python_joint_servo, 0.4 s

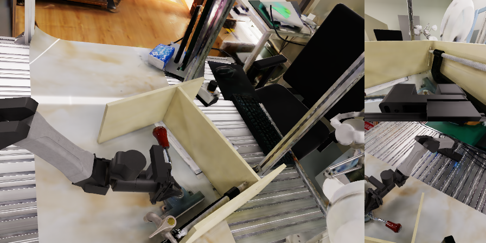R joints -14 157 114 39 -7 0, 704 -157 43, 99 -12 -7, -12 -99 0, 11. Camera 325 -509 765, 45 57 -68, 89 -30 34
arm.servo_j([-0.249, 2.738, 1.989, 0.677, -0.128, -0.006])
arm.gripper.move(0.011)

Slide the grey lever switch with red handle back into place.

arm.servo_j([-0.272, 2.745, 2.007, 0.664, -0.207, -0.012])
arm.gripper.move(0.000)
